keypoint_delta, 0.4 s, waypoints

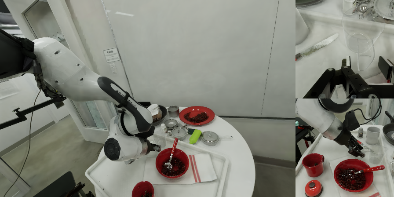R -88 516 511, 30 71 63, 90 0 -44, 49. Camera 594, -10 39 91, 97 24 0

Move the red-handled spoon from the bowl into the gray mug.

R504440479480519483497501505
